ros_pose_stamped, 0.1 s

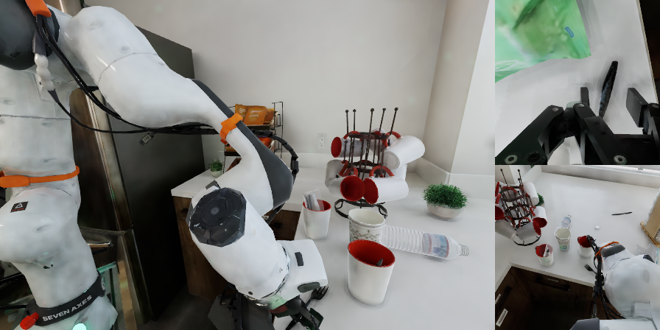R 383 -355 16, 48 5 -88, -11 99 0, 43. Camera 130 -565 426, 56 79 -27, 81 -59 -5
pose: {position: {x: 0.3827, y: -0.3555, z: 0.0156}, orientation: {x: -0.054, y: 0.967, z: 0.014, w: 0.248}}
gripper: {position: 0.0429}

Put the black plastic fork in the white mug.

pose: {position: {x: 0.3814, y: -0.3560, z: 0.0157}, orientation: {x: -0.053, y: 0.967, z: 0.014, w: 0.248}}
gripper: {position: 0.0035}
